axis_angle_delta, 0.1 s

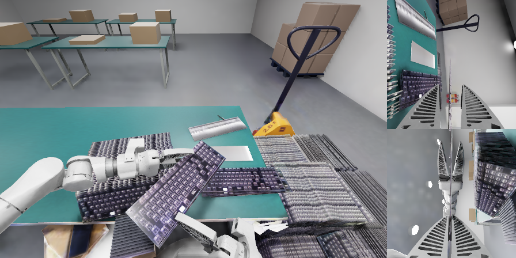R 221 60 199, 44 86 27, 8 26 -96, 4. L 430 45 211, 35 -91 -22, -8 -26 96, 49. Base. Camera 59 23 675, 75 0 -66, 1 -100 0

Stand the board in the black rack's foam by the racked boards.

right position: 0.0 0.0 0.0; gripper: 0.0
left position: 0.0 0.0 0.0; gripper: 4.8
base: 0.0 0.0 0.0
